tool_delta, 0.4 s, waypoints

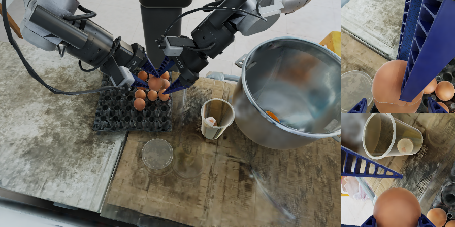R -48 522 370, 71 70 -8, -67 64 -37, 38. L -25 540 373, -71 64 -29, -38 0 93, 59. Camera 783, 0 89 46, 100 0 0

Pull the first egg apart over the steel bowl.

R500500500500500500493 L500500501500500500470
